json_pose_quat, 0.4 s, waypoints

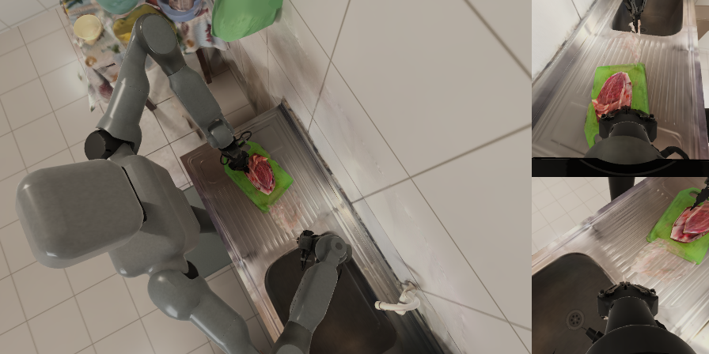R 371 -307 157, -20 16 -97, 63 78 0, 2. L 328 43 155, 13 -42 -90, -96 -28 -1, 0. Camera 295 -212 1365, 7 16 -98, 88 -48 -1
{"right": {"position": [0.371, -0.307, 0.157], "rotation": [0.124, -0.329, -0.935, -0.044], "gripper": 0.002}, "left": {"position": [0.328, 0.043, 0.155], "rotation": [0.134, 0.779, -0.585, 0.184], "gripper": 0.000}}

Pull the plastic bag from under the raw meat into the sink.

{"right": {"rotation": [0.124, -0.326, -0.936, -0.045], "gripper": 0.000}, "left": {"position": [0.324, 0.044, 0.154], "rotation": [0.135, 0.779, -0.585, 0.179]}}
